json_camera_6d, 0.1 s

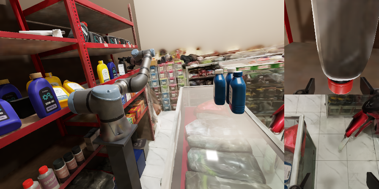R 720 -365 559, 31 69 66, 93 -8 -36, 88. L -241 -410 1467, -82 -29 49, -56 31 -77, 75. Camera 178, -16 -95 -27
{"right": {"position": [0.720, -0.365, 0.559], "rotation": [0.194, -0.722, 0.664, 0.931, -0.077, -0.356], "gripper": 0.088}, "left": {"position": [-0.241, -0.410, 1.467], "rotation": [-0.070, 0.907, 0.415, -0.564, 0.307, -0.767], "gripper": 0.075}}

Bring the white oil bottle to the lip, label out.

{"right": {"position": [0.720, -0.365, 0.559], "rotation": [0.194, -0.722, 0.664, 0.931, -0.077, -0.356], "gripper": 0.088}, "left": {"position": [-0.241, -0.409, 1.466], "rotation": [0.002, 0.885, 0.465, -0.791, 0.286, -0.541], "gripper": 0.075}}
